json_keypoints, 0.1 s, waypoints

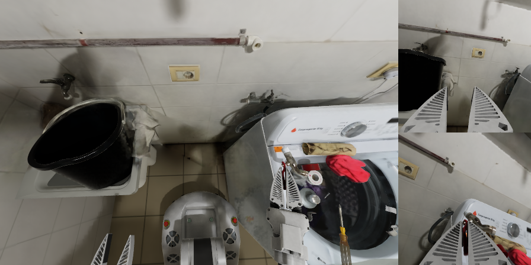R 566 -263 94, 97 -23 -9, -17 -88 44, 10. L 397 239 104, 96 -8 -26, -4 -99 14, 56. Camera 532 23 560, 36 -2 -93, -3 -100 1
{"right": {"points": [450.0, -235.1, 104.5, 568.8, -249.8, 87.6, 563.6, -276.2, 100.6]}, "left": {"points": [281.6, 248.2, 135.6, 395.2, 201.0, 109.0, 398.6, 276.4, 98.6]}}

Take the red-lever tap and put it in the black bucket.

{"right": {"points": [457.2, -228.7, 118.5, 575.7, -238.6, 99.5, 574.9, -253.3, 113.0]}, "left": {"points": [314.9, 234.9, 139.4, 423.9, 176.5, 115.2, 437.3, 252.3, 115.1]}}
